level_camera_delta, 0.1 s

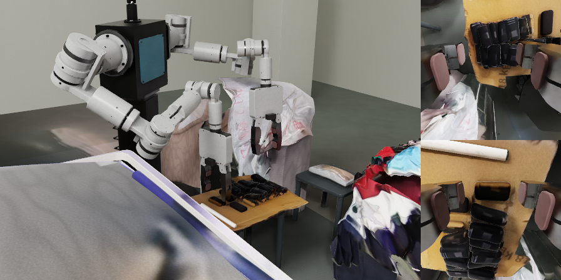R 23 877 1739, 1 100 0, -69 0 73, 101. L 250 731 1875, 5 100 -9, -86 0 -50, 102. Camera 940, 0 34 94, 100 0 0

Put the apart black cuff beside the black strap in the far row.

R499500503500499500500 L501500502500500500499
